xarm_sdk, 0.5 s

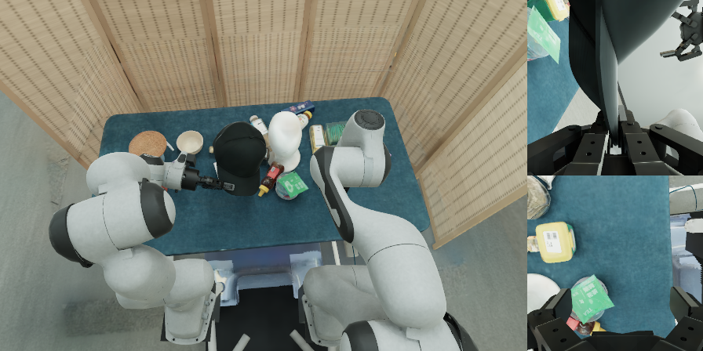R 341 -249 317, 5 0 -100, -100 0 -5, 85. L 334 112 241, -11 -98 -18, -28 -15 95, 4. Camera -124 -7 1225, 46 0 -89, 1 -100 1
right.set_servo_cartesian([340.5, -249.1, 316.9, -177.3, 0.0, -90.0])
right.set_gripper_position(850)
left.set_servo_cartesian([334.2, 112.4, 240.7, 100.9, -14.9, -9.5])
left.set_gripper_position(38)

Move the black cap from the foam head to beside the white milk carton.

left.set_servo_cartesian([309.9, 135.3, 116.0, 102.2, -7.9, -1.9])
left.set_gripper_position(3)
